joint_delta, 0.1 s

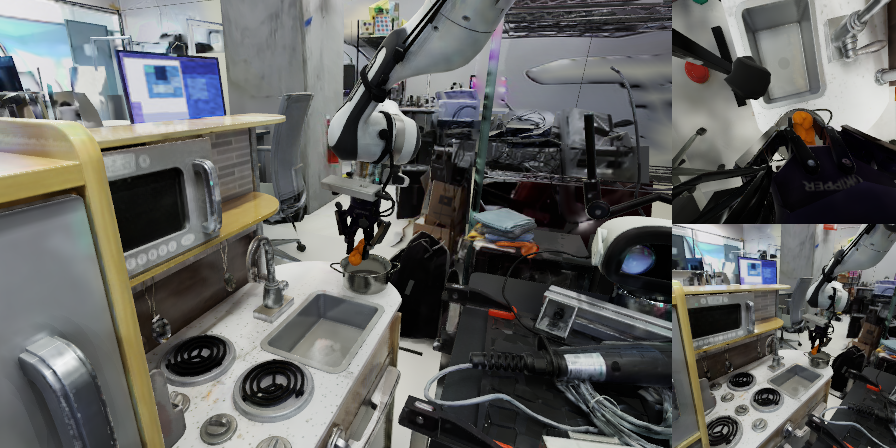R joints -22 56 -9 -86 26 138 53, 613 -312 110, 6 18 -98, 98 -18 3, 38. Camera 290 438 476, 42 -84 -34, -89 -45 0

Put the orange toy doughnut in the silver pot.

R491532492552487465504462
